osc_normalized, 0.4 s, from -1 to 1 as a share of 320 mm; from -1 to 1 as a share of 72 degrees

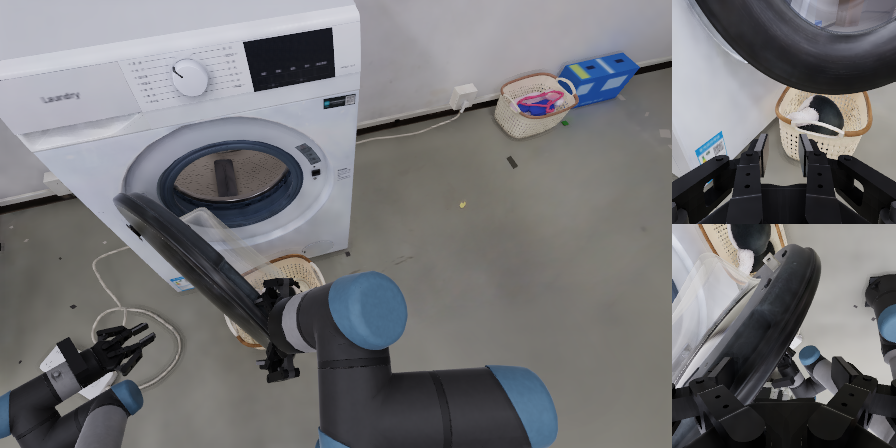R 256 -40 605, 28 48 -83, -96 18 -22, 85. L 433 287 271, 45 -82 -35, -87 -49 2, 28. Camera 78 -111 1196, 49 -14 -86, -28 -96 0

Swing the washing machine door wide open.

[-0.043, 0.060, 0.001, 0.000, 0.000, 0.000, -1.00, 0.015, 0.003, -0.005, -0.027, -0.024, -0.009, 0.34]
